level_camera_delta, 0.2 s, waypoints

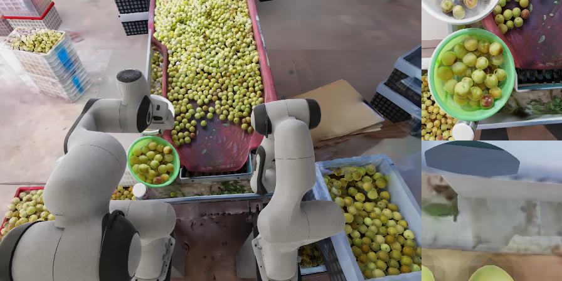R 288 1220 576, 0 99 15, -5 -15 99, 35. L -221 772 536, -1 100 3, 100 1 -2, 78. Camera 1242, 1 84 54, 100 -2 0

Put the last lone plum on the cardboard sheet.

R500486499500500500514
